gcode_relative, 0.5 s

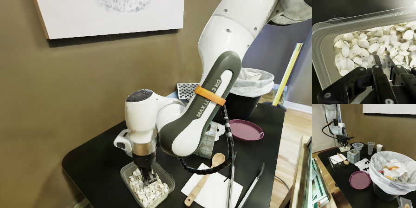R 493 382 49, 1 0 -100, -95 32 -1, 10. Camera 208 603 552, 63 -63 -47, -72 -70 -3

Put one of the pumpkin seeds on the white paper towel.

G91 G1 X16.6 Y-68.0 Z87.0 A0.0 B-0.1 C5.5 S0.0
